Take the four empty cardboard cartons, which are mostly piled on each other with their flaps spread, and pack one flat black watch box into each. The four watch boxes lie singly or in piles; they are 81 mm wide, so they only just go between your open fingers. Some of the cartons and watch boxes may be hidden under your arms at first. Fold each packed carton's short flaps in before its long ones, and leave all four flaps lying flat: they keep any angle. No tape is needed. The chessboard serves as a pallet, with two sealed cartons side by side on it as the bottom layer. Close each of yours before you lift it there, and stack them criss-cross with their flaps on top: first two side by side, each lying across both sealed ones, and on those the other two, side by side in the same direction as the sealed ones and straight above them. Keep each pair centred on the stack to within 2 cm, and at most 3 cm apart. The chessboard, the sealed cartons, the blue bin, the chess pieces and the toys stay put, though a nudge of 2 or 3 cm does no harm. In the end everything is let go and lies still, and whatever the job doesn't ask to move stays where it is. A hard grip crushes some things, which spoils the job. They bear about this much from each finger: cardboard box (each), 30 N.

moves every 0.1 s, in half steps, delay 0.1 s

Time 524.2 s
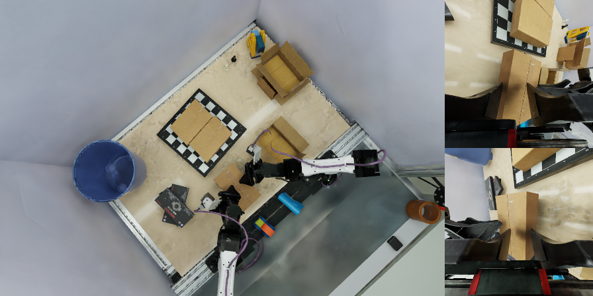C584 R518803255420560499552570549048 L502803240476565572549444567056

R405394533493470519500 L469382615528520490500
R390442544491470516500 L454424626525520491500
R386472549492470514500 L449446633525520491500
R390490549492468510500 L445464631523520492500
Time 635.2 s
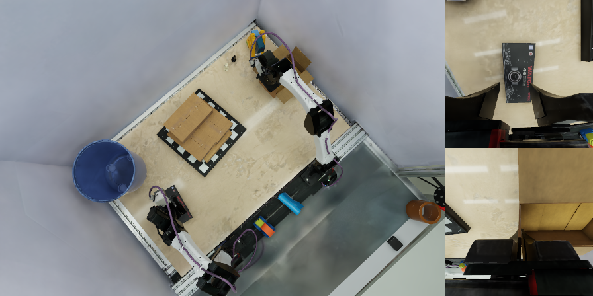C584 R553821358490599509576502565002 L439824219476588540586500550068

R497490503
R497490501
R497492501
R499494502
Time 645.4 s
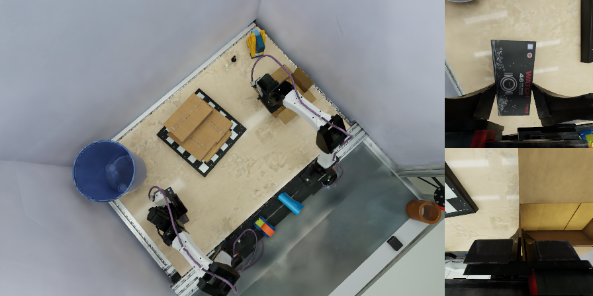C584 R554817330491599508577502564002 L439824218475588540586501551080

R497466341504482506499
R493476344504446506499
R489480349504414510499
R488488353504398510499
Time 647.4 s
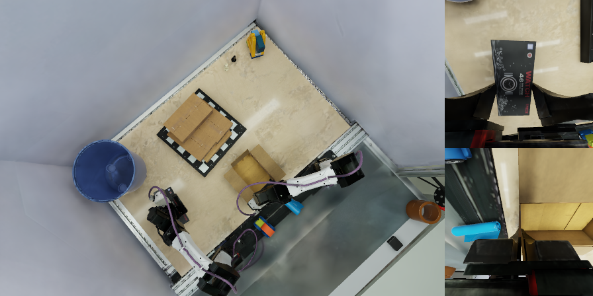C584 R554830239490599488433502574002 L439824218475588540586500551080

R496504499 L504506484493486495490
R507502503501498496533 L549494500494478498490
R519498507503498493533 L595482516496472500490
R530458512505498487540 L634468532500470506490
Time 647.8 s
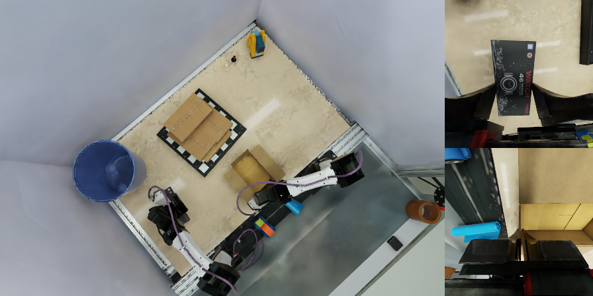C584 R554830239491599488433503574019 L441823220474588539584500554080

R540416518506496481516 L646460528503466510490
R544378520499500487511 L634460526506460511490
R544354520491502496500 L624466524506456513490
R553376534474528511500 L621476520504458512490
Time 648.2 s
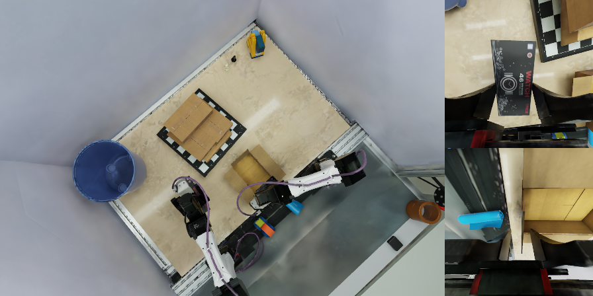C584 R558820241496599490433505574047 L466814233469584545583500556080

R555408550460554520500 L617474519505458515490
R548442573450574523492 L610462527508460518490
R540466583445582523492 L604454535511460522490
R528480580449578520484 L602458536510462523490
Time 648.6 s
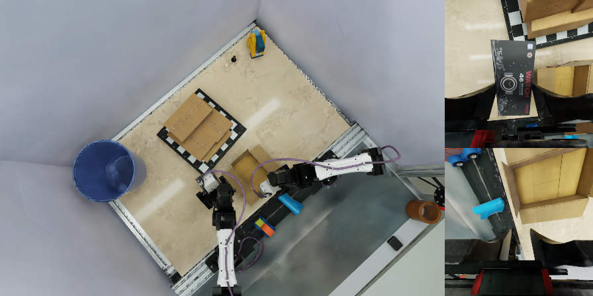C584 R564805252479595477454511588043 L492809241465581547580500560080

R522486574451572519484 L600462531507464525490
R517486565458562518484 L599460533509468527490
R514486562464554516484 L598458535509472527490
R510490549478530511485 L582462533506478524490
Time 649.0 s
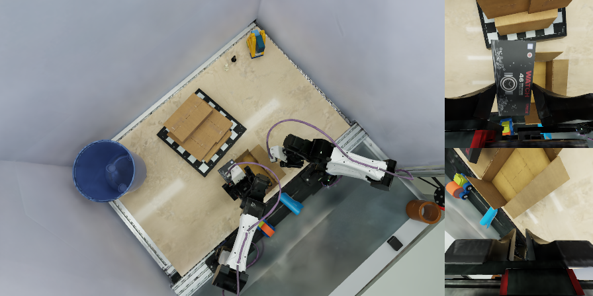C584 R568803269459587475497527596022 L517803251460578549577500564080

R509492538489512506487 L567468527503484520490
R501496518496498505490 L532476517501488518490
R495496507498498506493 L510482513502492516490
R490490503499498508500 L480490501501494518490
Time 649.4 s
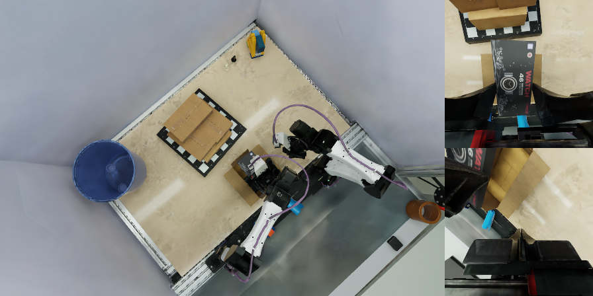C584 R570804276455586476509532594001 L536799259460576550576497565080

R489490500499498508500 L467494496501494520490
R489488500499498508500 L465496490501494520490
R489488500499498508500 L465496490501494520490
R489488500499498508500 L465496490501494520490
R489490500499498508500 L465496490501494520490
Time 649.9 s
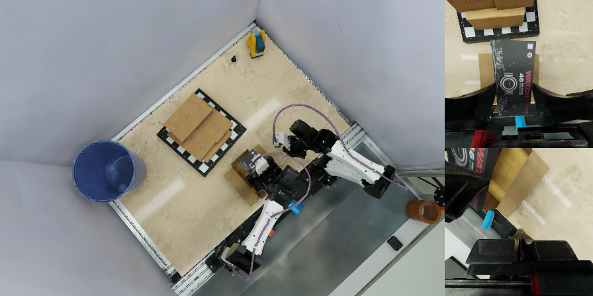C584 R570804276455586476509532594000 L537799260460576551575497566080

R489490500499498508500 L467496491500494517490
R491490501500498506500 L473498493500496515490
R493492501 L481500494500496511490
R494492504 L488500497500498506490
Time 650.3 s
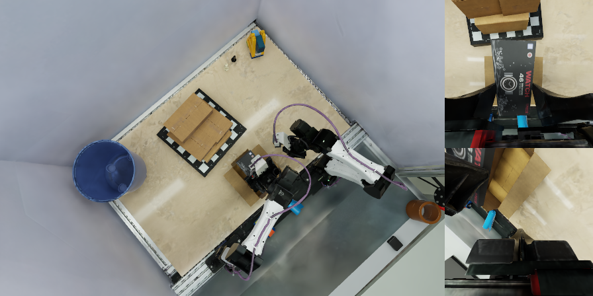C584 R570803276454585474508533594000 L534798259454574550574501567080

R495494502 L493502497
R497498503 L496504499
L500504500
hold
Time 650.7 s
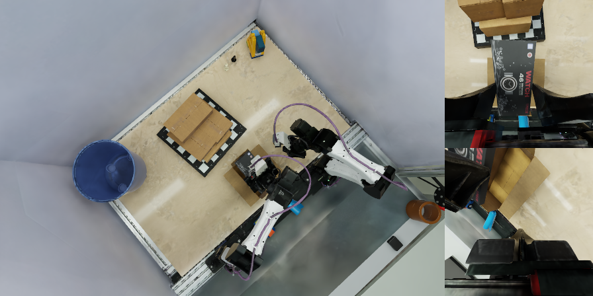C584 R569802276453584474507533594000 L533798259452572550574503567080

hold
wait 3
L514530501503498497490
L528558505509496493490
L527566496507496494490
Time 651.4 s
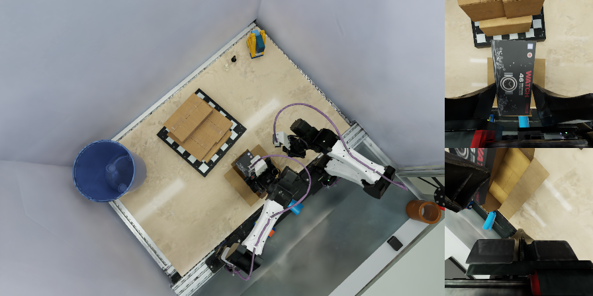C584 R569802276452584475507533594000 L533799258452572549574503568080

L529556492506498496490
L530538495505500493490
L530532495504502491490
L524542499498502488490
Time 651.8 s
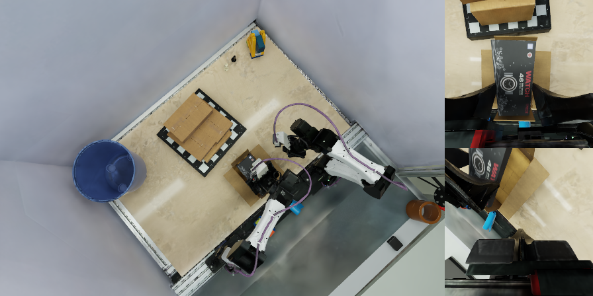C584 R569802276452584475507533594000 L536808256452573549574503568080

L521552502493504486490
L520560504488504482490
L518564503485504479490
L514562501481504477490
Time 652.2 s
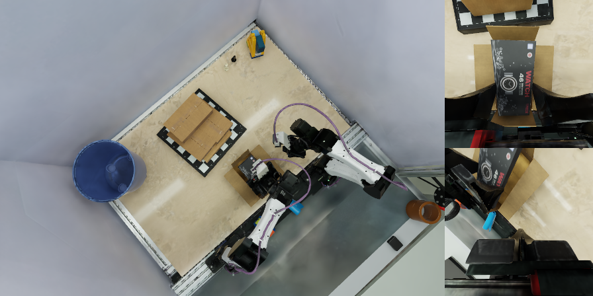C584 R569802276452584475507533594000 L538815255455576547575503567080

L509560504478504474490
L508556507480502475490
L508556507480502475490
L506554507486500481490
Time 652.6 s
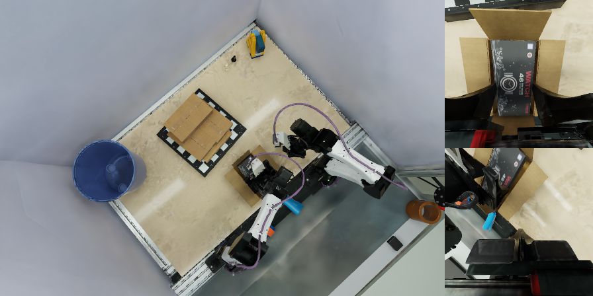C584 R569802276452584475507533594000 L537823255461583540574502567080

L505554504491500486490
L504540501495500491490
L502526501496500494490
L501512503
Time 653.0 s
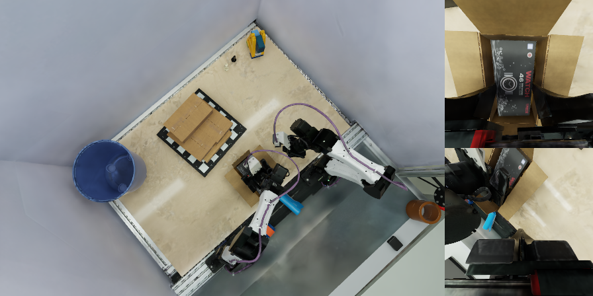C584 R569802276452584475507533594000 L536829255463586536574503567080

L502506501
L502504501498500495514
L500504500498500495505
L502504501
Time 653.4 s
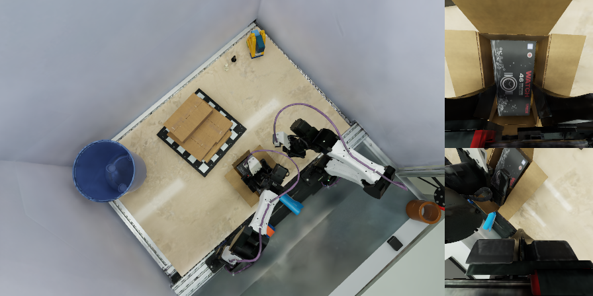C584 R569802276452584475507533594000 L536830255463586536574503567082

L502504501
L502504501
L502504501
L498500495494500498500
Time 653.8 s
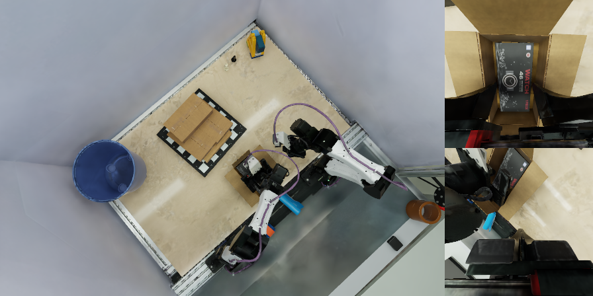C584 R569802276452584475507532594000 L536830255464586536574503567084

L494498487492500499500
R498502506500510500500 L487466478488500504500
R493504512501520498500 L481436467483500506500
R487506478498538506500 L494388483487506499492
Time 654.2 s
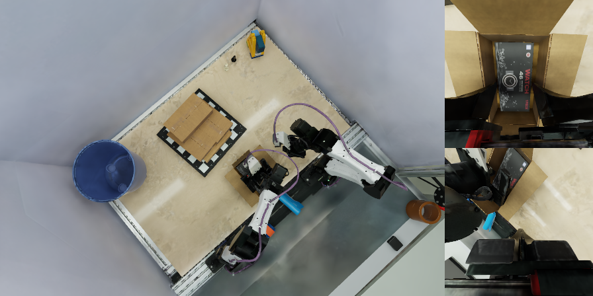C584 R569803276452584475509532594000 L536829255464587534574505567084

R483506441495554513500 L509350499495514491492
R486504417497552518500 L505338552523530475484
R485498419496550520500 L494346590543544463484
R481498441495550517500 L460390605552550461484
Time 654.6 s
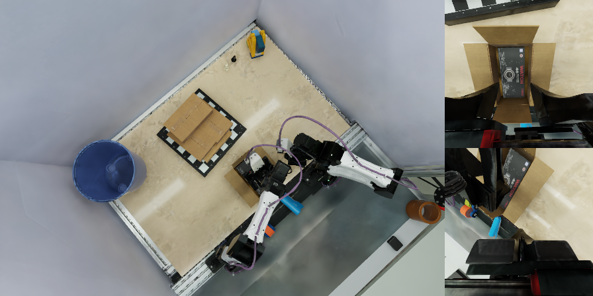C584 R569804266444581483520533592000 L537812258471588538578499562070

R481504451494548515500 L447424617557552460484
R478504459494546515500 L433464613555552466484
R474500464495546517500 L427478617554552468484
R467496465494546519500 L445500590547542474484
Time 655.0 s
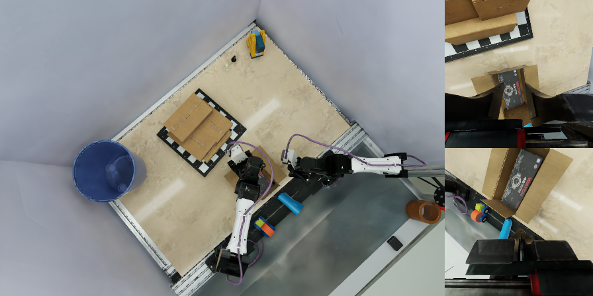C584 R569805255438577488528536589000 L521805271493581558584474548046

R460494465494546521500 L464514563541532478484
R451494450490546526500 L499524530527522485484
R441494438486544529500 L517522511516516487484
R434506433488540525500 L519502512512510492484
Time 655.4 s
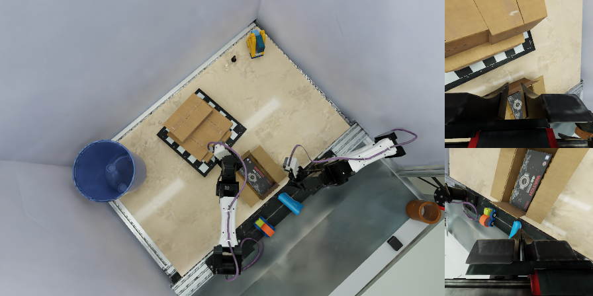C584 R567806245432573492534541585000 L511812277505575566584461537024

R428514437488536523500 L511494511506506496486
R447520461496526516500 L507492509505504498489
R468520477501514507500 L507490509505504498492
R482506491502508505500 L507492509505504498500
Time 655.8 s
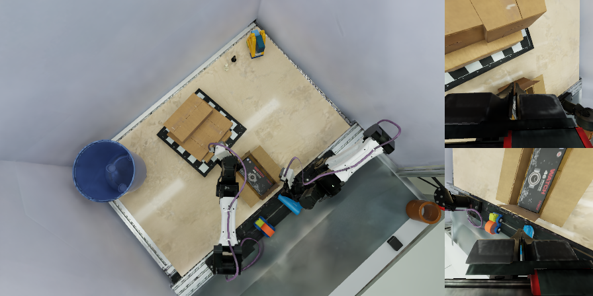C584 R562811235430571498541543581000 L512813277507574567584460536001

R486494497501506507500 L507492509505504498500
R487492501501506507500 L507492509505504498500
R488492502501506507500 L507490509505504498500
R488492502501504507500 L507492509505504498500
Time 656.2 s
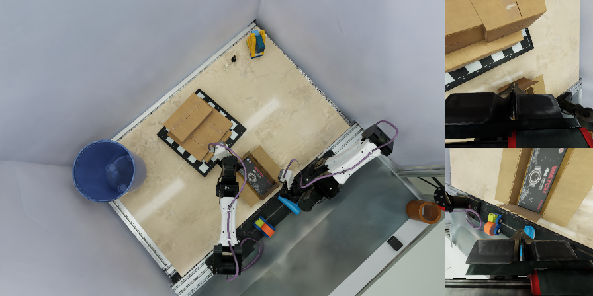C584 R561813234430572498542543580000 L512813277507574567584460535000

R488492502501504507500 L507492509
R490494503501504507500 L505492509
R493496501 L502494505
R497498501 L501496503
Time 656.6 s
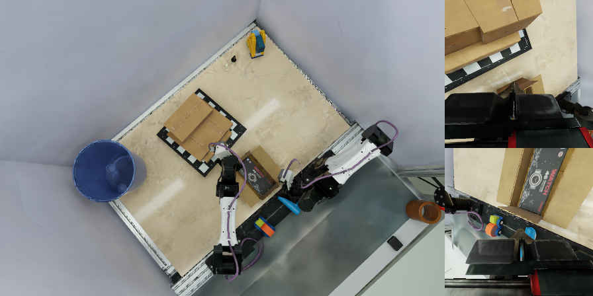C584 R560812234428570500542543580000 L512812278508572569585459534000

hold
hold
hold
hold
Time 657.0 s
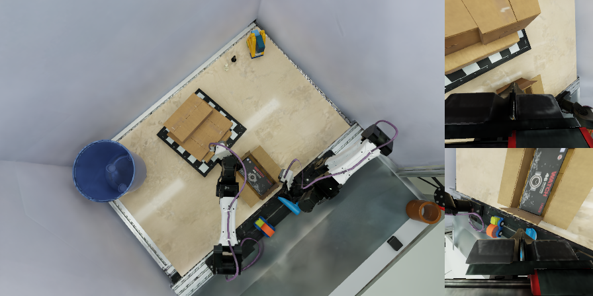C584 R560811234427569501542544579000 L513812278509572569585458533000

R477506497497490501500 L513502477503496499500
R455512493495482502500 L527504455506492500500
R439516512497482503500 L543510435506492500500
R436516530497482503500 L556510425504494500500
R445520536498486506500 L557520439
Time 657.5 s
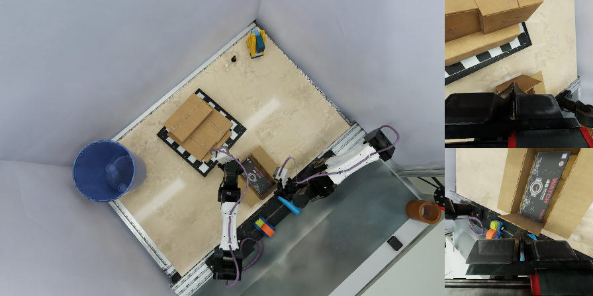C584 R554814237427569500542544579000 L516814272508571570584458533000

R451526536497490507500 L548526455505496498500
R470538520498492506500 L531534471505498498500
R483542510499496504500 L518538481503500499500
R494536500497496501500 L508532490
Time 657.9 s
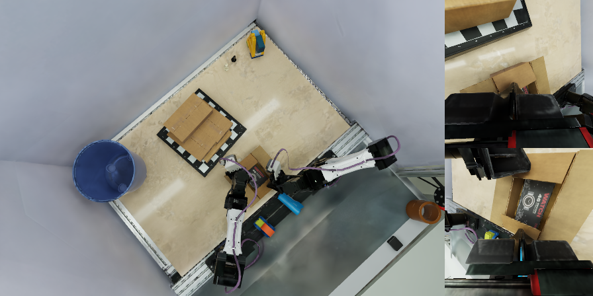C584 R548820245427568502543544578000 L523820264509571569585458532000

R497530497 L507532494500498500500
R512526496501490492500 L503540475491500501500
R535534499504484480500 L499544459480500503500
R553508517504478474500 L494510422478504502500
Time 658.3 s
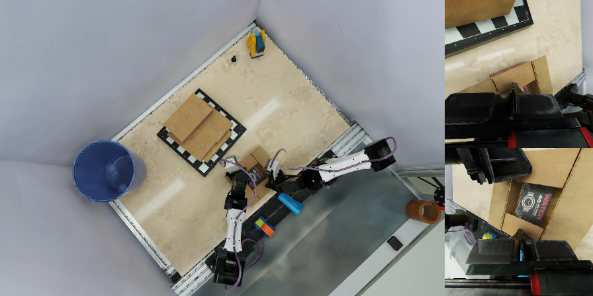C584 R546822244425567501542546578000 L523822264510570571585457531000

R570482535503472471500 L490480386476508501500
R577478555497470480500 L482474346483518493500
R570474556492468493500 L477468336496524488500
R559480545488468504500 L466476353513524484500
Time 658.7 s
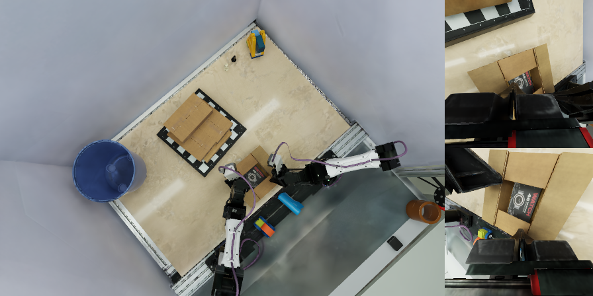C584 R552819252429570499542544580000 L521817252514572568585456529000

R556494533487464506500 L465482372522524483500
R551504523488462504500 L477516413527522485500
R545500518488462508500 L487550445529518488500
R529492525493464519500 L504582467514516491500
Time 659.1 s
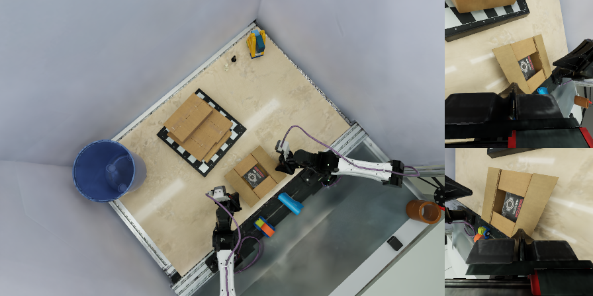C584 R558815265425566495537548579000 L513813235522559578583447517000

R515488532498468527500 L512586481506512491500
R506518528499472530500 L511554494503508493500
R498544521501474530500 L505534498502504494500
R498564499495476524500 L501516496501500498500
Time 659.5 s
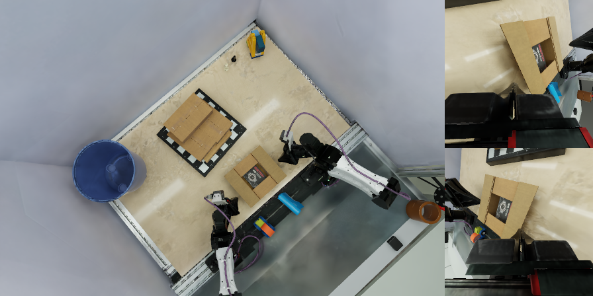C584 R561818274421561493533551579000 L513828230528560575581443516000

R496560490493480519500 L502508494
R493532486494484515500 L503506493
R496518488494488510500 L504508491
R495498491497492512500 L504508491
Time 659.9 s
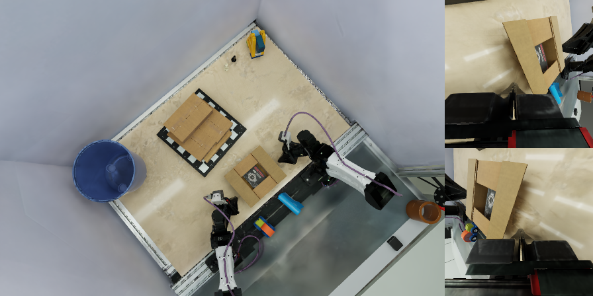C584 R564831274422561486531556576000 L513829230528560575581443516000

R495492491497492512500 L504506491
R493486491499490513500 L504506491
R493486491497490512500 L504506491
R494486489497490512500 L503506493
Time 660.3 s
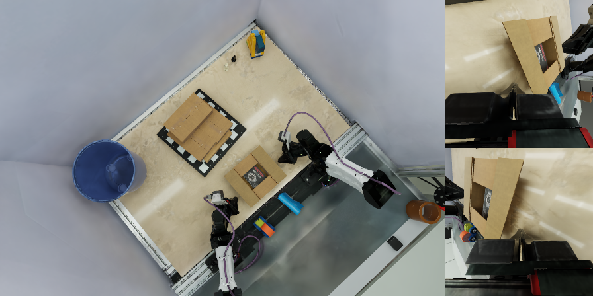C584 R564832274422562486532557576000 L513829230528560575581443515000

R494486489497492512500 L502506494
R494488489496492509500 L501504498
R496492490497494507500 L503500499
R499494493499496504500 L502500501
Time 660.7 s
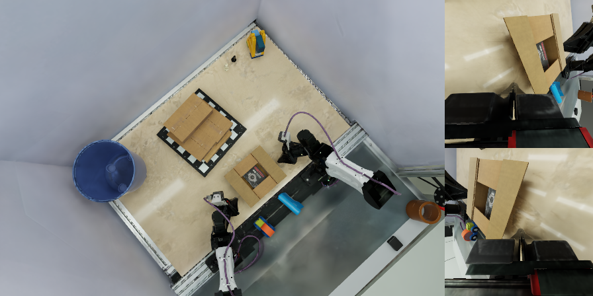C584 R563831273421559484528558577000 L513830229528560575581443516000

R500498496
hold
hold
hold
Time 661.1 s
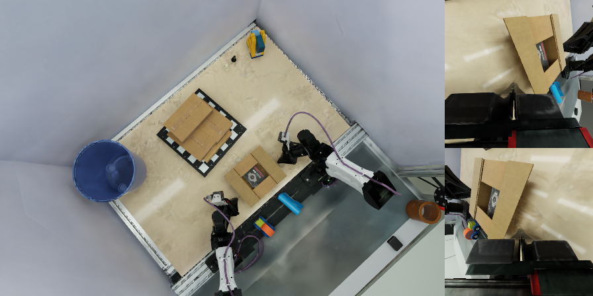C584 R563830273420557483525559577000 L513830229528560575581443516000

hold
R489500506500506500500 L501494518502498501500
R476496512503510499500 L506486535506498500500
R470498505502512501500 L513488542506496500500
R466498499503510499500 L521484549506494500500
R475502492500510496500 L523486539502494501500
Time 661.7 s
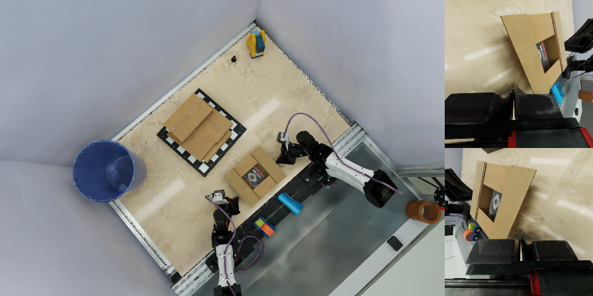C584 R560829272419556484525558578000 L515832230528561574581443516000

R484504487496510490500 L520488530497494501500
R494494487494510487500 L515478517493494501500
R501484486491510484500 L512472507487496501500
R493452495496512490500 L508448507489494500500
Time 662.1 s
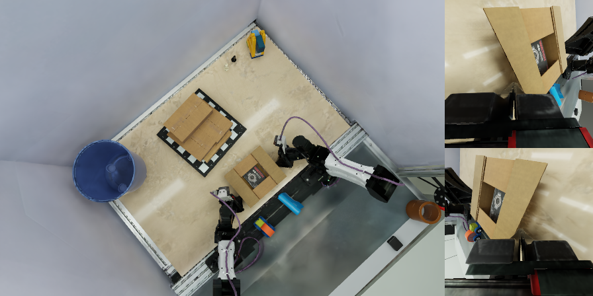C584 R559831268421559482527559576000 L520832232529563572581444516000

R483424504499512493500 L504426510494492500500
R455404504503514503500 L516414530503492499500
R436402504506516511500 L528412548507492499500
R425422489506516513500 L540428561509492499500
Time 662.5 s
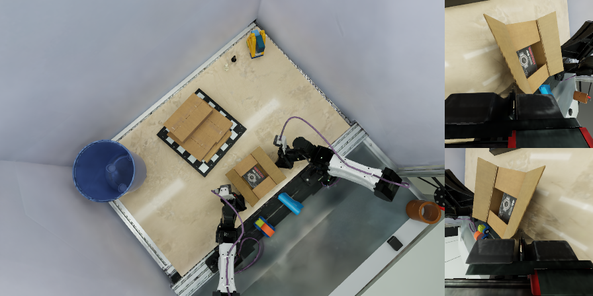C584 R556820267421559483528559576000 L522821236528562573581444516000

R418436484506518513500 L547438571512492498500
R415460477503516514500 L554464571512492496500
R412478473502514516500 L557478572513494494500
R427500477501510513500 L548504558510496496500
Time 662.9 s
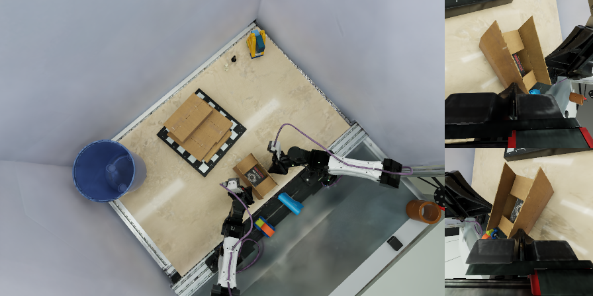C584 R548816260420558483525558577000 L530816243529561574581444514000

R443514481502508512500 L539520543508498497500
R462514493502506512500 L521514528508498497500
R479516498501504507500 L512510520507498499500
R485512505501506507500 L504508512507498499500
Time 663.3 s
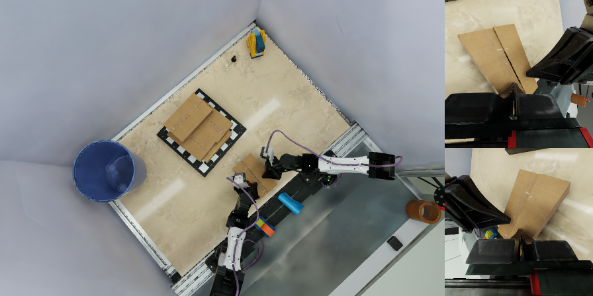C584 R543821255421558480524559577000 L536821248530561573581443513000

R487514506502506505500 L500518504
R505526509503506493500 L497526490493500501500
R522538509504506480500 L495534474483502506500
R559530513506506468500 L481516462474504507500
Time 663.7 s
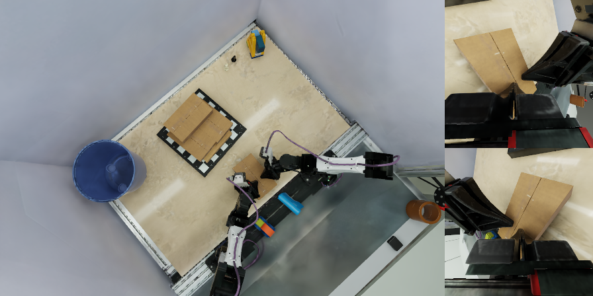C584 R541821254419555480522560577000 L536821249531557576580441511000

R592520517508506458500 L467498452468506509500
R615514531510514463500 L438494462471504508500
R619510541513520473500 L412488482478502506500
R575520539514524491500 L398492517491494505500
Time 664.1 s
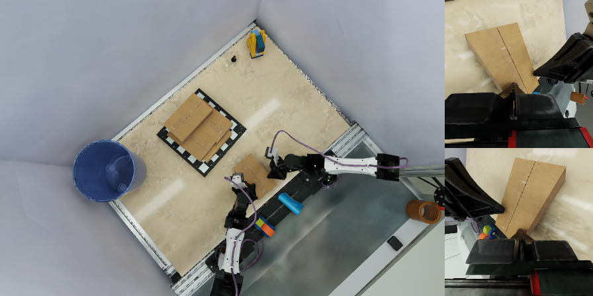C584 R550820255423561482527557577000 L531821246530564570581444516000

R537542526514526501500 L400494540499492504500
R519564506511516494500 L429516547500490504500
R510560496506510490500 L453536548497490503500
R495518502505508498500 L481538531495494502500
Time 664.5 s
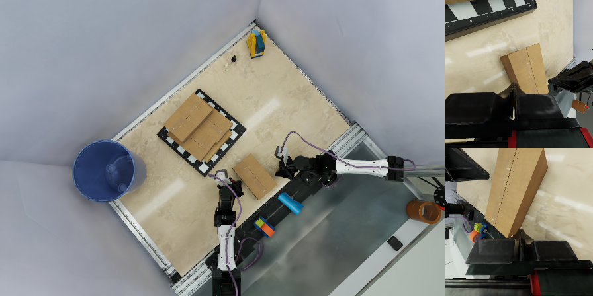C584 R559826257423563489532553579000 L517823250524568569581447525000

R490500504504506501500 L490526520495498502500
R490492509503506503500 L490500520
R490492509502506505500 L489488522
R490492509502506505500 L489484522506498502500
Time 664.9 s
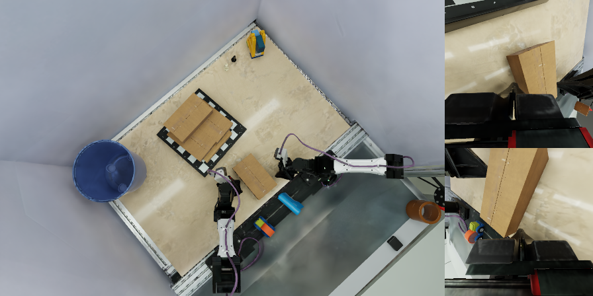C584 R559828256425565489533551579000 L516830250523572565581448528000

R490492509503506503500 L489484522506498502500
R491494507503506503500 L490484520
R490494509503506503500 L490486520
R490492509502506505500 L491488516
R491492505501506503500 L493494508
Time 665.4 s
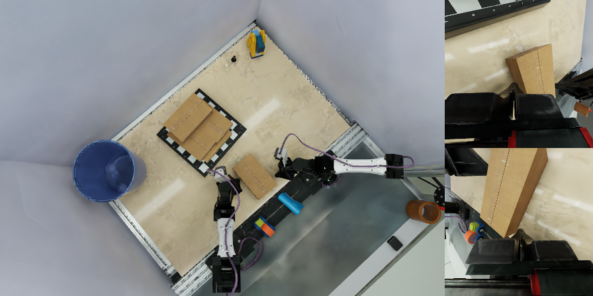C584 R559828256424564490533551579000 L516829252523571567581448528000

R494494504 L495500502
R497496503
R497496501
R498496499
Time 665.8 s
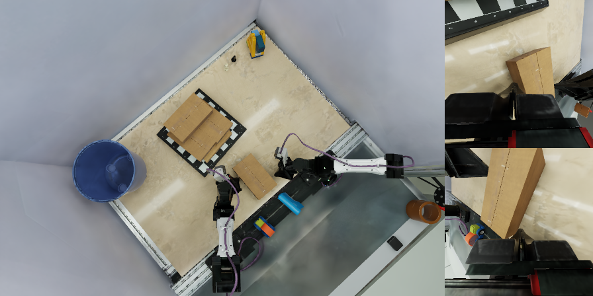C584 R558828257424564492535551579000 L515828252522571567581448528000

R498496499
R498496499
R498496499
R498496499
R498494499
R498494499
R498496499
hold
